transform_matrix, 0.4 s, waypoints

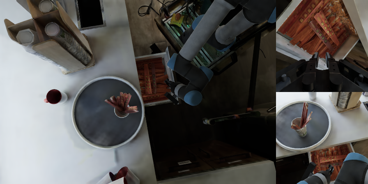R 365 158 33, -1 -49 -87, 28 -84 47, 19. Camera 620 182 1095, -6 -8 -99, -81 59 0
matrix: 0.959 0.283 -0.009 0.365 0.243 -0.838 -0.488 0.158 -0.146 0.466 -0.873 0.033; gripper: 0.019

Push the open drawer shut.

matrix: 0.936 -0.233 0.263 0.289 -0.160 -0.949 -0.272 0.171 0.313 0.213 -0.926 0.023; gripper: 0.006
